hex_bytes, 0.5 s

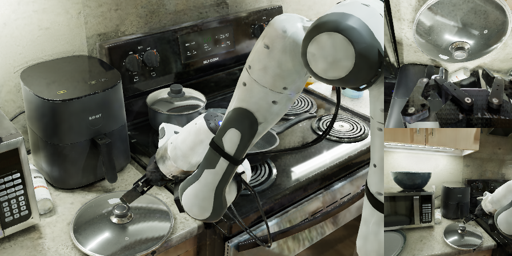R -141 720 937, -58 74 33, -50 0 -87, 79. Camera 791, 0 50 87, 100 0 0

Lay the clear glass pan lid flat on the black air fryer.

8B6835A427ED7FE7ED399
